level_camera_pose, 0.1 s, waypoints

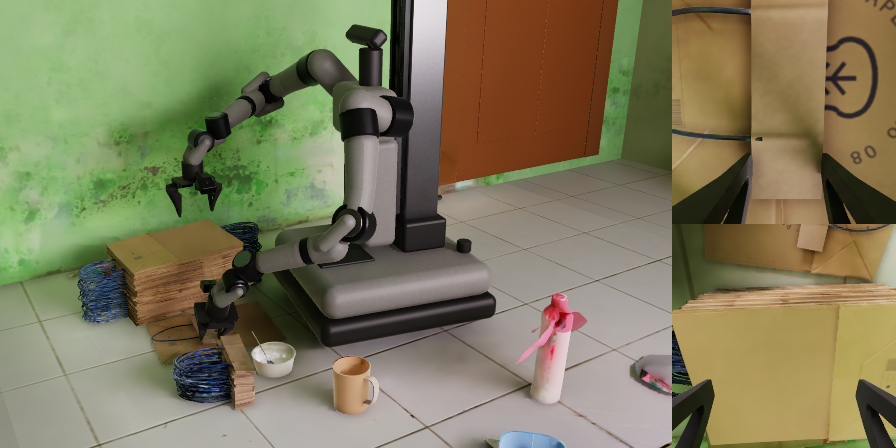R -379 628 1833, 0 100 -1, -84 0 -54, 89. L -321 895 1623, -27 92 29, 91 15 39, 43. Base. Camera 921, 0 34 94, 100 0 0
R405657708500600499416500446089 L420724656473592529591515539043 B500500500

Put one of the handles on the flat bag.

L420724655473592529591514539056
